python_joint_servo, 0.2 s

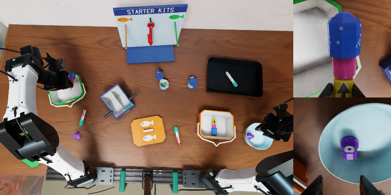R joints -46 108 81 -73 -1 -10, 208 -476 103, -10 13 -99, -61 -79 -4, 31. L joints 22 119 100 -73 17 15, 384 358 121, 9 -26 -96, 11 -96 26, 15. Camera 145 6 874, 25 1 -97, 3 -100 0
right.servo_j([-0.801, 1.880, 1.419, -1.271, -0.010, -0.182])
right.gripper.move(0.031)
left.servo_j([0.382, 2.069, 1.746, -1.278, 0.291, 0.257])
left.gripper.move(0.015)

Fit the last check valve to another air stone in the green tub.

right.servo_j([-0.806, 1.890, 1.418, -1.274, 0.032, -0.180])
right.gripper.move(0.030)
left.servo_j([0.398, 2.094, 1.767, -1.287, 0.268, 0.243])
left.gripper.move(0.000)
